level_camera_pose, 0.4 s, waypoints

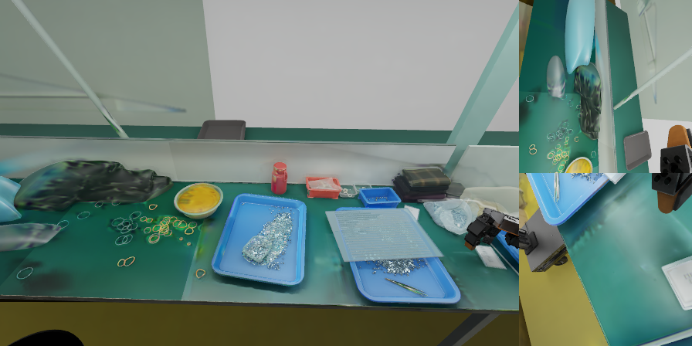R 757 700 537, -38 92 -10, -89 -39 -21, 104, tips -96 -62 159, -143 -170 147, -120 -192 145, -38 -90 42, -19 -109 34. L -651 -9 700, -5 81 58, -60 -49 63, 49, tips -96 74 149, -102 123 152, -77 141 150, -38 91 41, -19 109 34. Base. Camera 1549, 0 59 81, 100 0 0
R689675384462592490411461479104t500500500i500500500m500500500r500500500l500500500 L337498425495581558440451563049t500500500i500500500m500500500r500500500l500500500 B500500500

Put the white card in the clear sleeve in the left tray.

R689678384462592490410461479103t500499500i499500500m500503494 L337498425495581558440451563048t500499501i500499500m500499500r500500501
